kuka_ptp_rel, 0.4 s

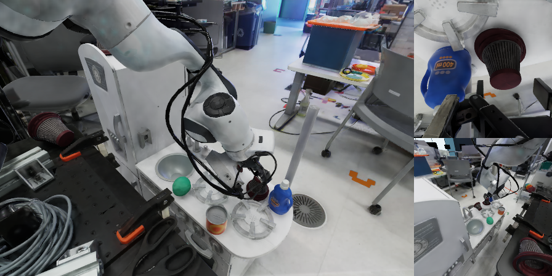R joints 20 87 -28 -71 109 172 -66, 705 -122 94, 48 -14 -86, 28 96 0, 65. Camera 232 -334 595, 59 56 -59, 70 -71 3

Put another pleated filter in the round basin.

PTP_REL {A1 -1.37, A2 4.86, A3 -0.59, A4 6.04, A5 -6.06, A6 0.18, A7 7.36}
GRIP(65.1)
